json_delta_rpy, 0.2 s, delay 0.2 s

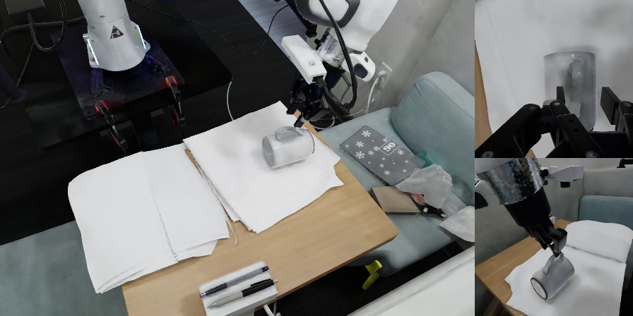R 479 287 163, -9 -36 -93, -97 24 0, 43. Camera 882 -125 717, -52 32 -79, 52 85 0

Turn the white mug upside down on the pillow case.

{"arm": {"position": {"x": -1.1, "y": -2.4, "z": -5.8}, "rotation": {"roll": -0.3, "pitch": 0.5, "yaw": 0.3}, "grip": 0.49}}
